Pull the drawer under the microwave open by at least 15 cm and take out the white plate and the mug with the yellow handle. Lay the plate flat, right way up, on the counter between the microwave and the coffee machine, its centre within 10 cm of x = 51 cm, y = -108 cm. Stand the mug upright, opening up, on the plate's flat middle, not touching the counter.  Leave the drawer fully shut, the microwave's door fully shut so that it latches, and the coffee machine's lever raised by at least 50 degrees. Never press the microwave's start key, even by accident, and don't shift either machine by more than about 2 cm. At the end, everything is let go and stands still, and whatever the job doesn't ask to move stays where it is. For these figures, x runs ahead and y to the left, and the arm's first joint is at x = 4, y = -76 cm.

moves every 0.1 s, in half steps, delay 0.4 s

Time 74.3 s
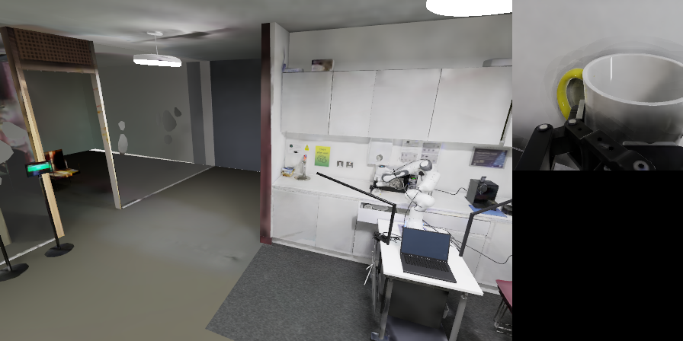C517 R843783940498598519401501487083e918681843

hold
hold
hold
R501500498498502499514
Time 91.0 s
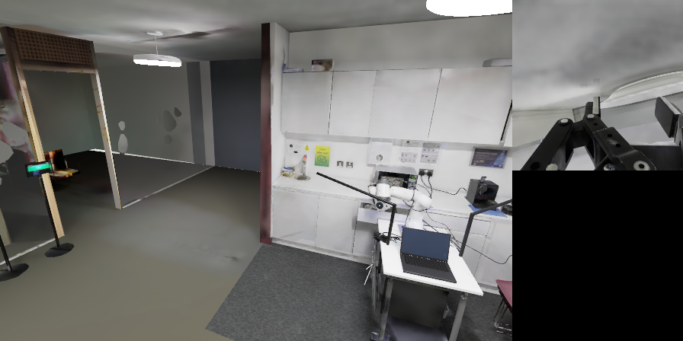C517 R866829923550550570429479567059e798724811

hold
hold
hold
hold
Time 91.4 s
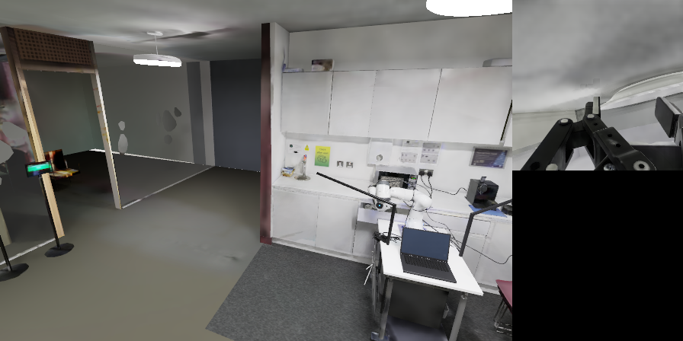C517 R866829922551551569430478568059e798725810

hold
R503500505
R508502509
R510502509
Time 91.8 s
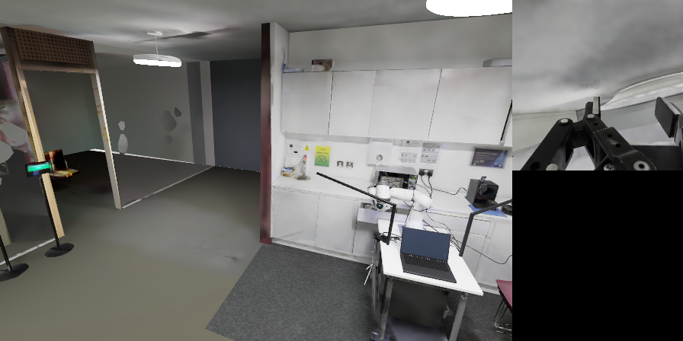C517 R866829922551551569430478568059e797726810

R511506514500500500500
R511508518502500499500
R507508517
R507510519
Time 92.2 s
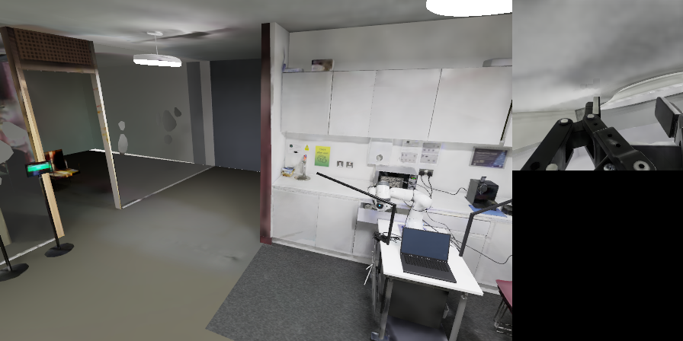C517 R866829923551551569429478567059e797726810

R509512519
R507514517
R506516514e504502522
R505516512
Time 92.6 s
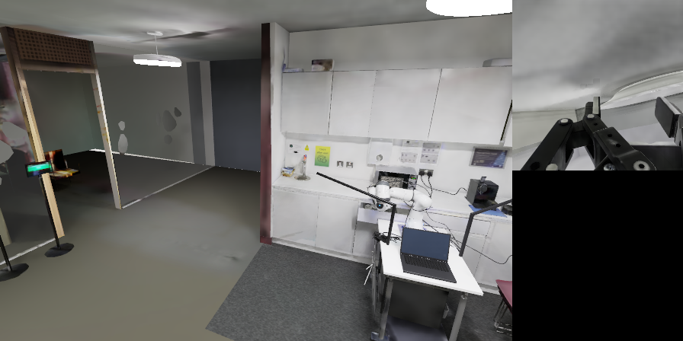C517 R867829924551551569430479568059e798727812

R505516510502500501500
R504516507
R504514507
R502512507
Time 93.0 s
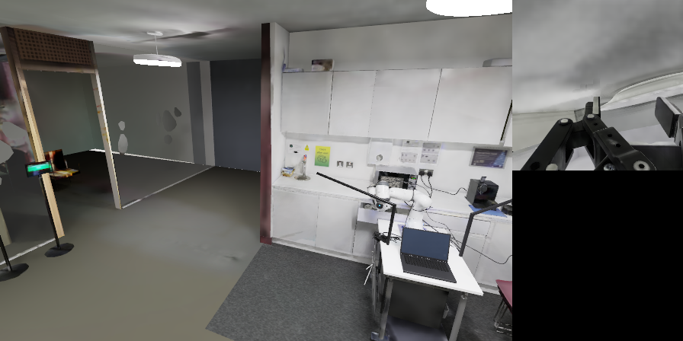C517 R868830925551551569430479568059e798728813

R502512507
R503512505
R503510505
R501508502
